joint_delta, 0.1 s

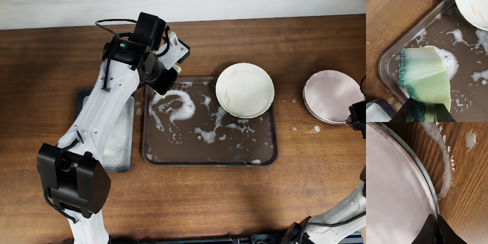R joints -41 116 80 -45 -15 36, 342 -484 37, 29 10 -95, -92 -26 -31, 3. L joints -21 114 108 -62 9 23, 428 58 183, 29 -28 -92, -70 -72 0, 17. Camera 31 25 892, 36 -1 -93, -4 -100 -1

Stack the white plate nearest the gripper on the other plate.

R498498498504492496497 L500502501499500502483
